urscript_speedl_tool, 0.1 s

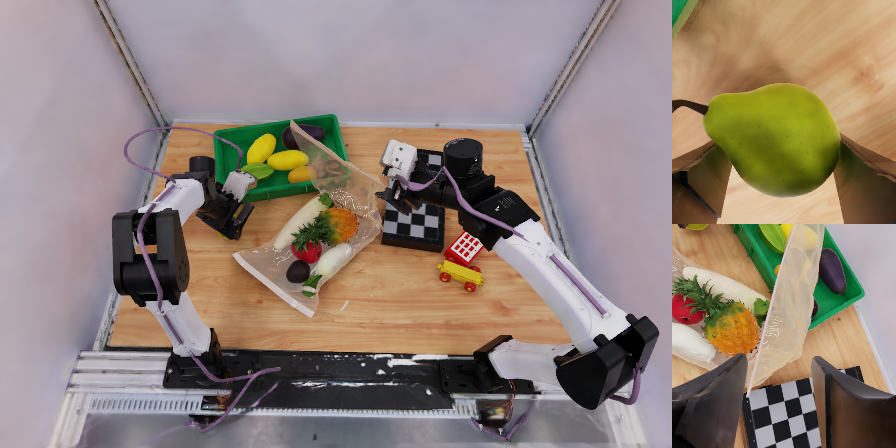R 98 644 476, -78 36 50, 35 -41 84, 46. L -274 916 529, 21 93 29, 81 0 -58, 69. Camera 959, 0 86 51, 100 -1 0

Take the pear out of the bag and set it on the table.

speedl(in_tool([0.000, 0.000, 0.000, 0.00, 0.00, 0.00]), a=5) # right
rq_move(122) # right
speedl(in_tool([-0.004, -0.005, 0.003, 0.00, -0.03, 0.01]), a=5) # left
rq_move(132) # left
